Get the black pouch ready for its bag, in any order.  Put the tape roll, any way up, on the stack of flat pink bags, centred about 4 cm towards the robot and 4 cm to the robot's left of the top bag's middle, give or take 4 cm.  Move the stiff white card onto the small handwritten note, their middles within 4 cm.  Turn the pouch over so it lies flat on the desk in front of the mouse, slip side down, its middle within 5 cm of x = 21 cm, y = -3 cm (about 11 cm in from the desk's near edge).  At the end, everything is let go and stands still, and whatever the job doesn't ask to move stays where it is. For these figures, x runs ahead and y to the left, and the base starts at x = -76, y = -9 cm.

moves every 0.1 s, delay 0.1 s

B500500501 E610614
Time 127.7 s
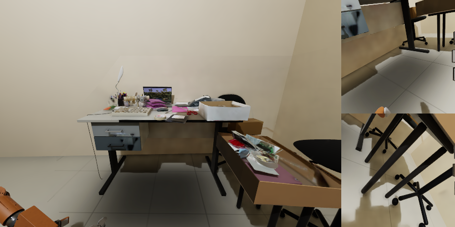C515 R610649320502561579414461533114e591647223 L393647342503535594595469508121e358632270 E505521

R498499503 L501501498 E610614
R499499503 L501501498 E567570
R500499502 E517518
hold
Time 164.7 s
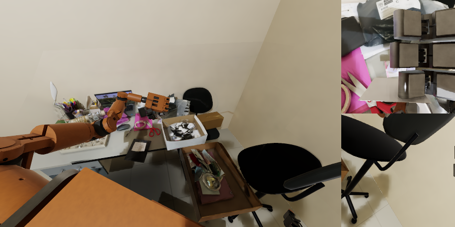C538 R631660270531561573432461562114e578642191 L474645426465586537573500569000e424595348 E522538

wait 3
B506501500
B511502500
B515504500
B519504500
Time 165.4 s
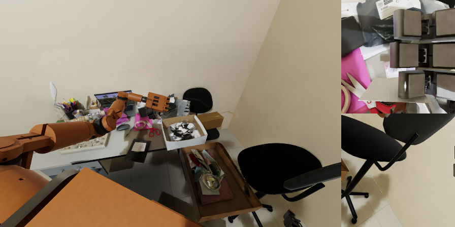C538 R631660270531561573432461562114e578642191 L474645426465586537573500569000e423594349 E522538

B520505500
B520505500
B520505500
B520504500
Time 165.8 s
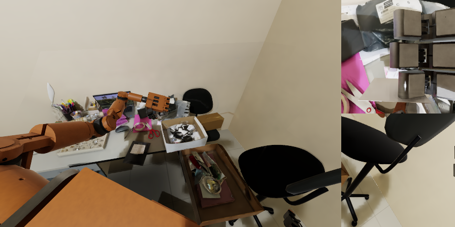C538 R631660270531561573432461562114e578642191 L474645426465586537573500569000e424594349 E522538

B520504500
B520504500
B520504500
B520504500
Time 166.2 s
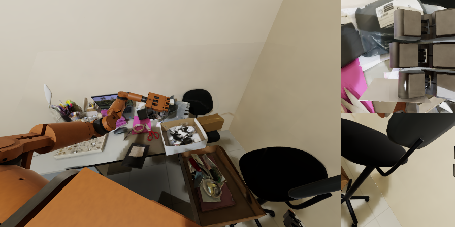C538 R631660270531561573432461562114e578642191 L474645426465586537573500569000e423594349 E522538

B520504500
B520505500
B520505500
B520505500
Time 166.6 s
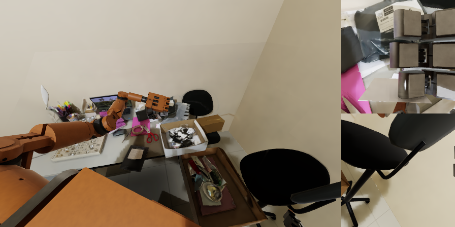C538 R631660270531561573432461562114e578642191 L474645426465586537573500569000e424594349 E522538

B520504500
B520504500
B515503500
B510502500
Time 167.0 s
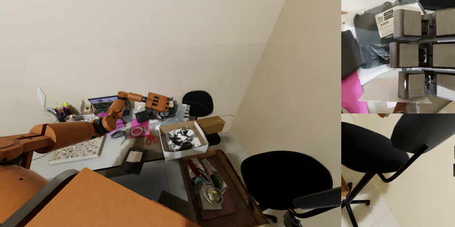C538 R631660270531561573432461562114e578642190 L474645426465586537573500569000e423594348 E522538

B506501500
hold
hold
hold
